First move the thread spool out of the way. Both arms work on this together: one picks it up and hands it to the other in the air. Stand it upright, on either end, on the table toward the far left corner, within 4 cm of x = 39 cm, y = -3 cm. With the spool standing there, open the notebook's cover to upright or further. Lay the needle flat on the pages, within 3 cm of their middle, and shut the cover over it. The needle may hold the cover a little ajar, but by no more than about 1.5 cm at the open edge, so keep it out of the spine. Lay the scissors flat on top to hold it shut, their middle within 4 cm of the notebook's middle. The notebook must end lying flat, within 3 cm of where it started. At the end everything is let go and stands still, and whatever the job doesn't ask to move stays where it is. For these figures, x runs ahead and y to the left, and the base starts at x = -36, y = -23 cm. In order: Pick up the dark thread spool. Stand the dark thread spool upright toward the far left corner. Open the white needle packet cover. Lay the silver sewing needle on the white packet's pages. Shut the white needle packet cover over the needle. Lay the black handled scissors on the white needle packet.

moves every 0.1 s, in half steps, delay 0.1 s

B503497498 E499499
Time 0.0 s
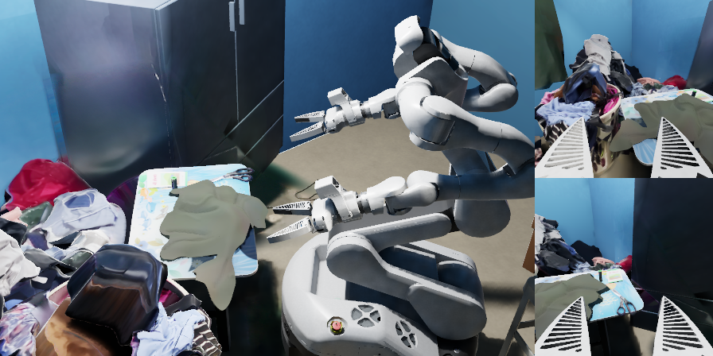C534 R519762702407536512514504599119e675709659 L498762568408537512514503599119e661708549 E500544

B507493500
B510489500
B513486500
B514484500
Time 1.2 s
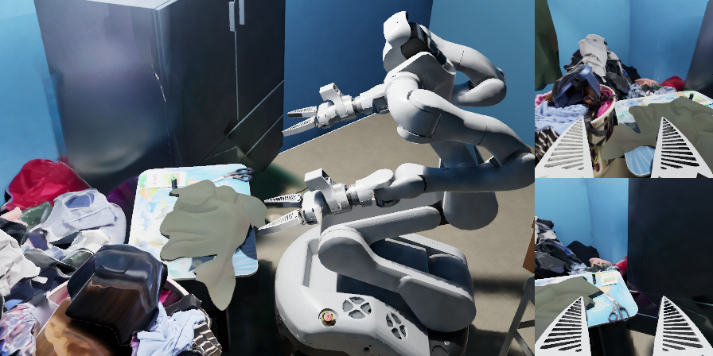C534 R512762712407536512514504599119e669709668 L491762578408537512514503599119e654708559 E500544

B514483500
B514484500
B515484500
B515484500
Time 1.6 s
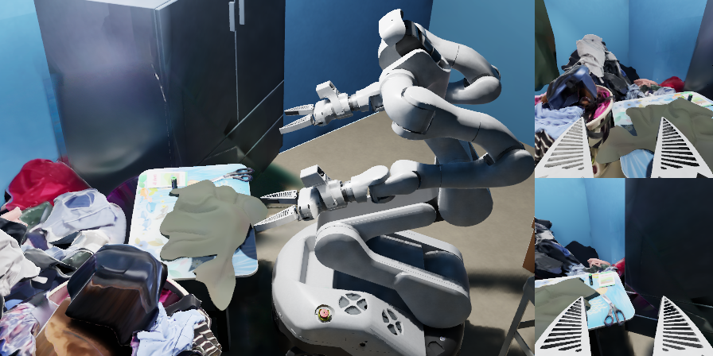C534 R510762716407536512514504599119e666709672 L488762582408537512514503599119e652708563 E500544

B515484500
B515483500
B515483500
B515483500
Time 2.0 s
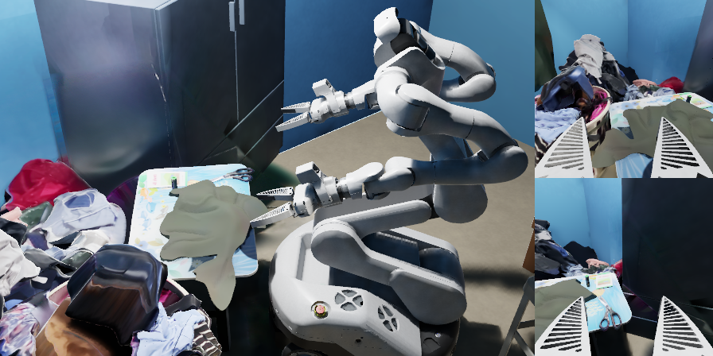C534 R507762720407536512514504599119e663709676 L486762586408537512514503599119e649708567 E500544

B515483500
B515484500
B515484500
B515484500
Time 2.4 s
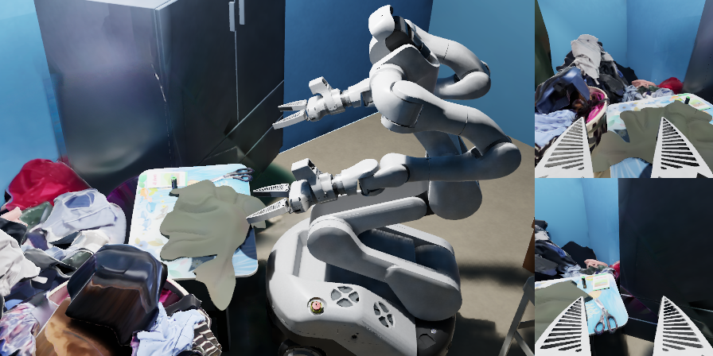C534 R504762724407536512514504599119e660709680 L483762590408537512514503599119e646708571 E500544

B515484500
B515483500
B515483500
B515483500
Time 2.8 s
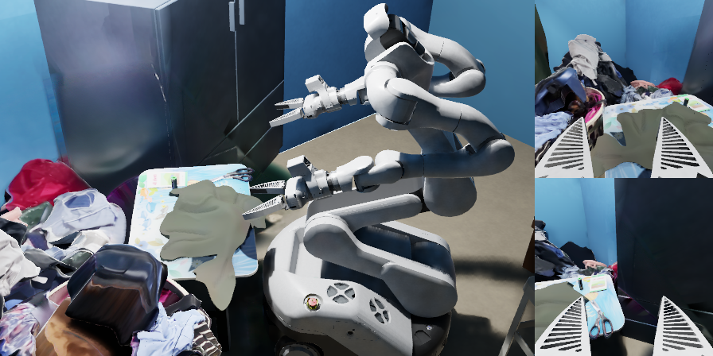C534 R501762728407536512514504599119e658709684 L480762594408537512514503599119e643708575 E500544

B515483500
B515483501
B515484500
B515484500
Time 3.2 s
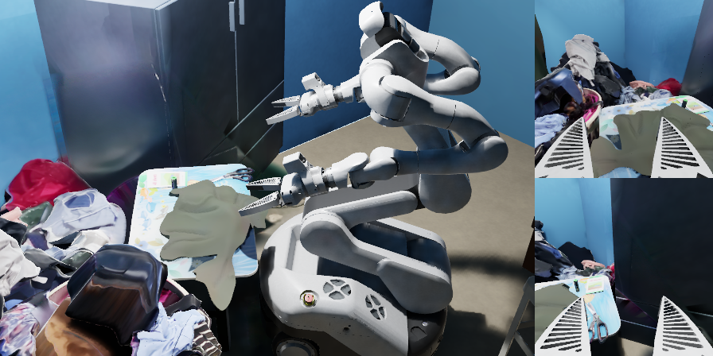C534 R498762732407536512514504599119e655709689 L477762598408537512514503599119e641708579 E500544

B514484500
B514484500
B514483500
B515483500
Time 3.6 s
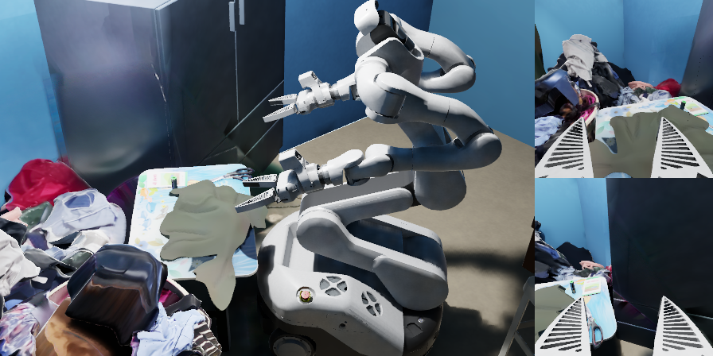C534 R496762736407536512514504599119e652709693 L475762602408537512514503599119e638708583 E500544

B515483500
B515483500
B515484500
B515484500
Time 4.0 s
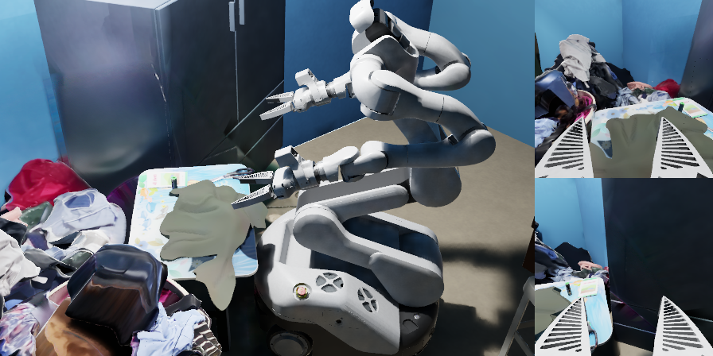C534 R493762740407536512514504599119e650709697 L472762607408537512514503599119e635708587 E500544

B515484500
B515484501
B515483501
B515483500
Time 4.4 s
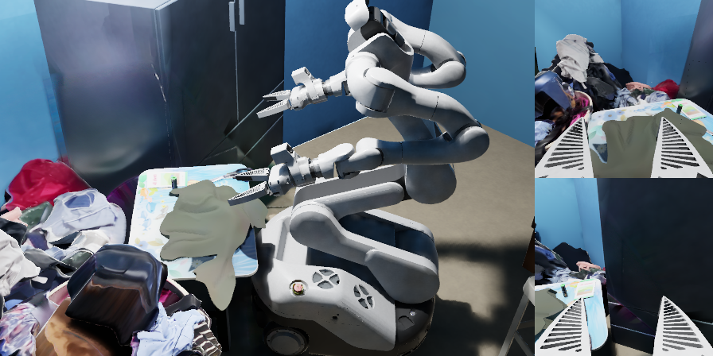C534 R490762744407536512514504599119e647709701 L469762610408537512514503599119e632708591 E500544

B515483500
B515483500
B515484500
B515484500
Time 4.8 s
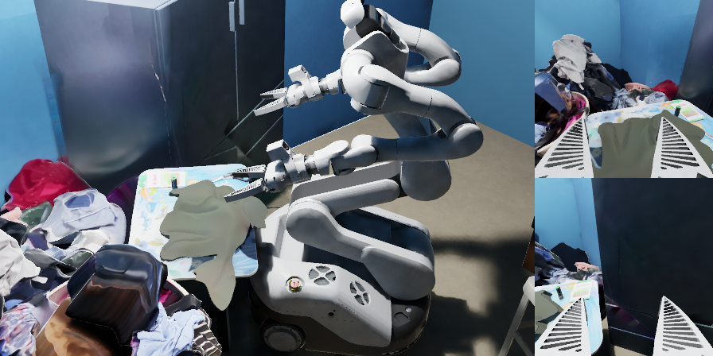C534 R487762748407536512514504599119e644709705 L466762615408537512514503599119e630708595 E500544

B515484500
B515484500
B515483500
B514483500
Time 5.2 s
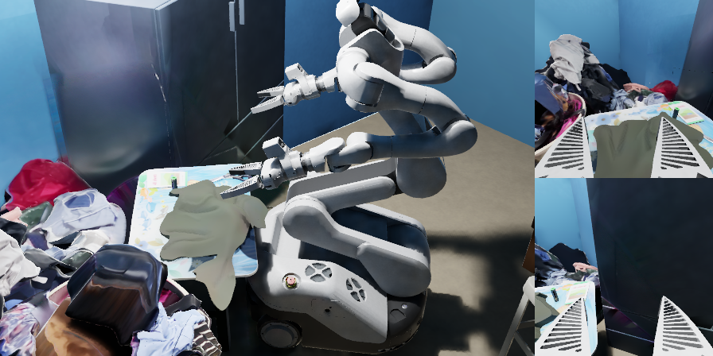C534 R485762752407536512514504599119e641709709 L463762619408537512514503599119e627708599 E500544

B514483500
B515483500
B515484500
B515484500
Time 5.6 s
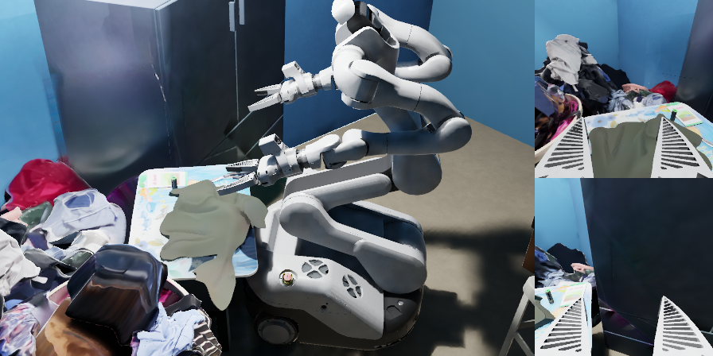C534 R482762757407536512514504599119e639709713 L461762623408537512514503599119e624708603 E500544

B515484500
B515483500
B515483501
B515483500
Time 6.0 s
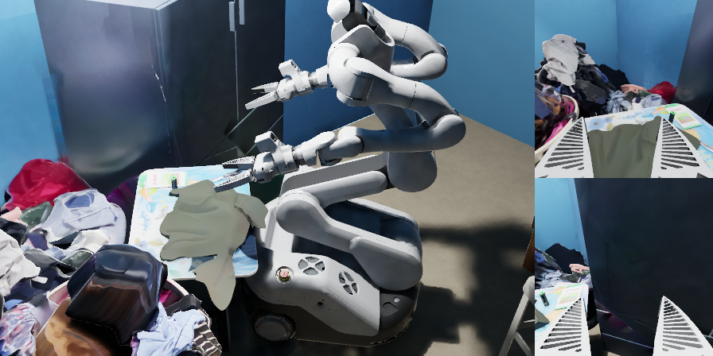C534 R479762761407536512514504599119e636709717 L458762627408537512514503599119e621708607 E500544

B515483500
B511487500
B508491500
B505495500
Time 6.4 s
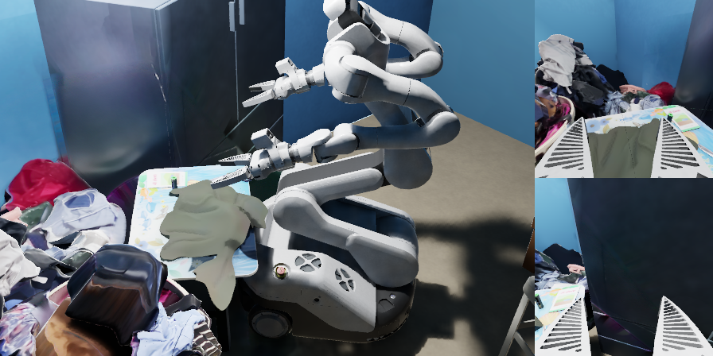C534 R477762764407536512514504599119e633709720 L456762630408537512514503599119e619708611 E500544

hold
hold
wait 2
R485510478502492498495 L492504503506500497500
R467520456501484494495 L487506506512500496500
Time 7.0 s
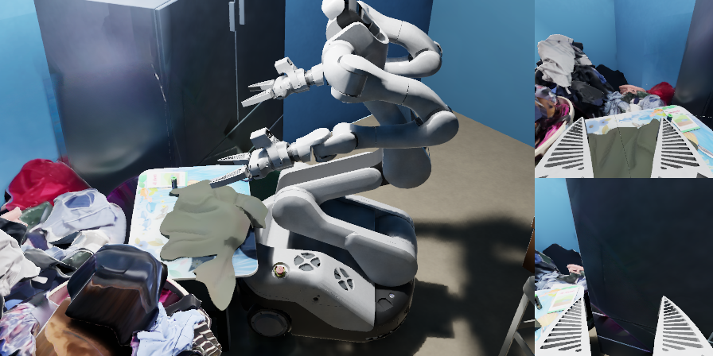C534 R476762764407536511513503599117e632712723 L455762631408538512514501599119e618709612 E500544

R457526442501480492487 L481504509514500496493
R455522440503480493489 L481506509516500496493
R453522440503480493500 L479504509516500496500
R468514460501486496500 L486502504510500497500e484524490
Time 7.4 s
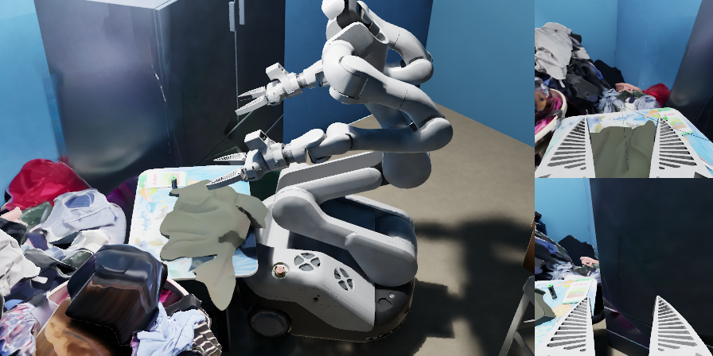C534 R468768752409542499499502600102e628722729 L452764633410540516514490599111e615715612 E500544

R468516462501486496490 L485502506510500497496e482524486
R465526451503482493490 L483506509511500494500
R457526442503480493500 L481504509513500494500
R468516462501486496500 L484500504510498499500
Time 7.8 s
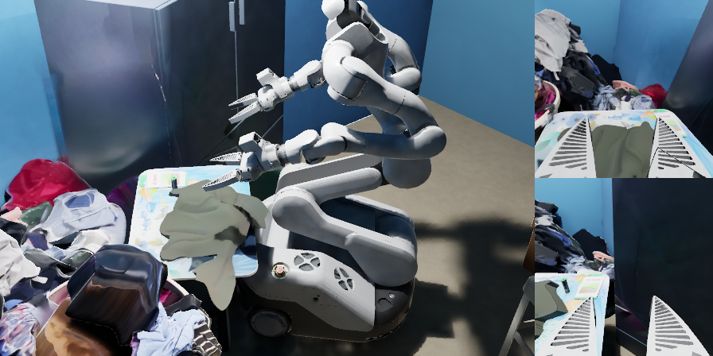C534 R461772743411545489488501599092e620733736 L449766634411542520513482597107e611721612 E500544

R469516464501486496490 L485502506510500499495
R463524451503484493490 L483506509514500496495e477528491
R457524442503480493500 L481506509515500494500e472532490
R469514466503486495500 L487506506510500497500
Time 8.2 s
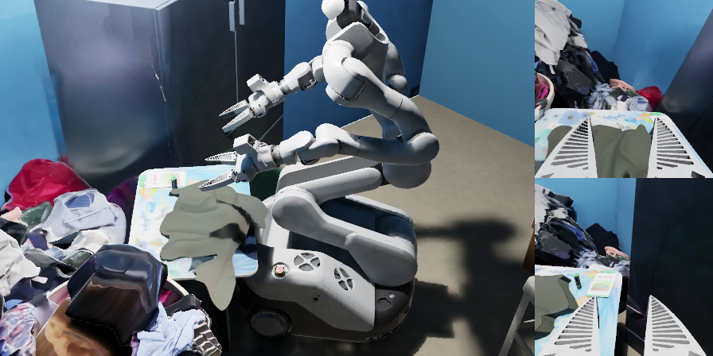C534 R455777733415549480477501597081e610742742 L446767636412542523512473595102e608726613 E500544

R469516466503486495490 L487506506510500497495
R462524449501482494490 L485508506513500494495
R456524446503480492500 L481506507513498494500
R469514464501488496500 L484504504510498497500e479518493
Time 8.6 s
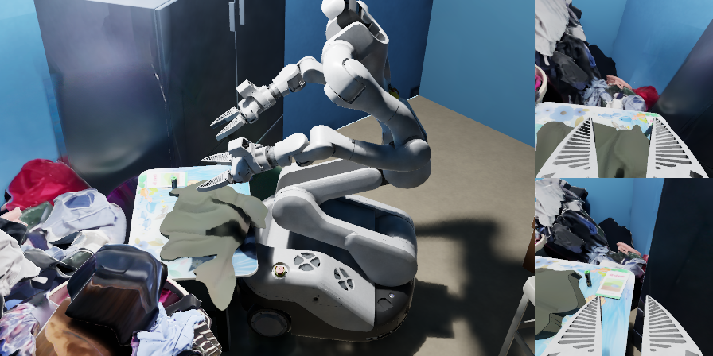C534 R448781724420553471466500594071e598750748 L443768638414543526511465593097e603732613 E500544

R469512464501488496490 L484504504510500497495e480516487
R464522449503482493490 L482508505512500496495
R456524446503480493500 L481508507514500496500
R469514468501488496500 L486506504510500497500
